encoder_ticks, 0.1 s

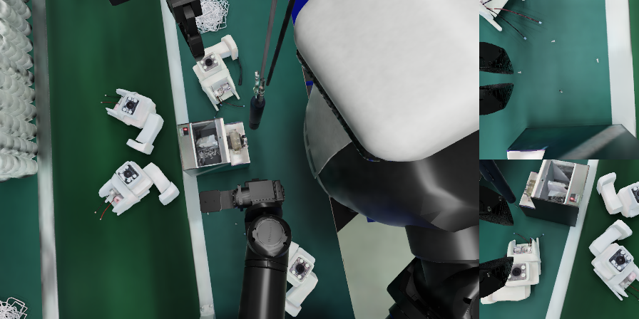R joints 69 -96 -71 -114 -153 73 -48, 295 -292 263, 0 24 -97, 26 -94 -23, 45. L joints 100 141 56 -135 144 -14 69, 201 71 76, 1 -2 -100, -6 -100 2, 12. Camera 245 91 894, -3 -16 -99, -99 15 0
2831,954,1240,749,304,2876,1497,45,3183,3652,2683,513,3690,1886,2829,12

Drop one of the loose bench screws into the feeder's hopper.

2831,954,1240,749,304,2876,1497,45,3209,3657,2662,534,3668,1870,2820,12
